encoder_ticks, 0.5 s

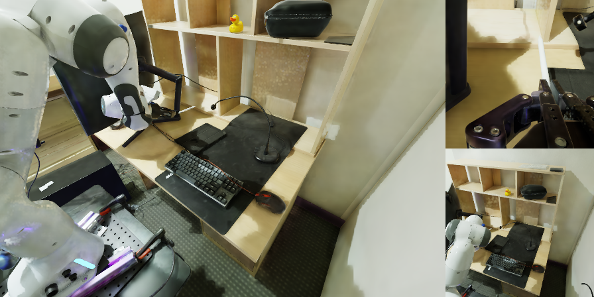R joints -22 37 51 -126 -134 124 -49, 643 233 150, 89 -11 -45, -11 -99 2, 8. Camera 91 -482 625, 61 46 -64, 58 -81 -2
1792,2464,2629,617,525,3455,1494,8

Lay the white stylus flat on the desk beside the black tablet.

1861,2569,2574,627,459,3357,1562,0
